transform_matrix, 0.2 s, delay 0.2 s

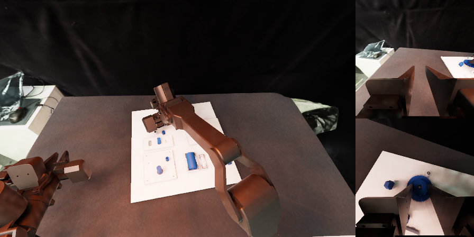R 550 26 33, 53 26 -80, 45 -89 0, 29. L 340 313 138, 93 18 -31, 19 -98 0, 23. Camera 164 -24 556, 59 -2 -81, -2 -100 1
right matrix: 0.717 0.449 0.533 0.550 0.362 -0.894 0.265 0.026 0.595 0.003 -0.804 0.033; gripper: 0.029
left matrix: 0.303 0.185 0.935 0.340 0.054 -0.983 0.177 0.313 0.952 -0.004 -0.307 0.138; gripper: 0.023

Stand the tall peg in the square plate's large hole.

right matrix: 0.714 0.447 0.539 0.550 0.358 -0.894 0.268 0.026 0.602 0.002 -0.799 0.032; gripper: 0.047
left matrix: 0.305 0.185 0.934 0.340 0.053 -0.983 0.177 0.313 0.951 -0.005 -0.309 0.138
